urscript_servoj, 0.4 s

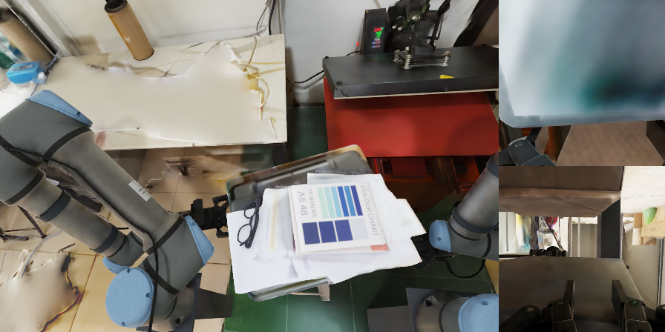R joints -100 -143 -147 -38 160 28, 197 -277 36, -12 98 -18, -99 -13 -2, 36. L joints -38 -144 -151 -51 38 167, 296 183 34, 25 -96 -15, -97 -25 0, 86. Camera -4 3 936, 47 17 -87, 8 -99 -15
servoj([-1.7459, -2.4920, -2.5674, -0.6635, 2.7892, 0.4934]) # right
rq_move(149) # right
servoj([-0.6652, -2.5165, -2.6345, -0.8832, 0.6650, 2.9233]) # left
rq_move(4) # left

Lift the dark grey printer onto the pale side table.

servoj([-1.8156, -2.3954, -2.5463, -0.8882, 2.7454, 0.3816]) # right
rq_move(152) # right
servoj([-0.7324, -2.4479, -2.6681, -0.8977, 0.6084, 2.8982]) # left
rq_move(3) # left
